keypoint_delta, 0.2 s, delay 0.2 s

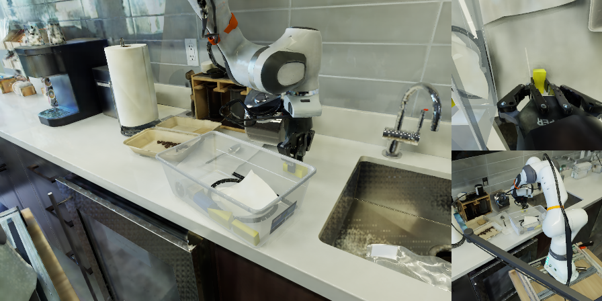R 167 389 652, 1 100 1, 72 -1 69, 30. Camera 419, -3 45 89, 100 6 0

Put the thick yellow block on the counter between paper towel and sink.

R503504504522500523479500480
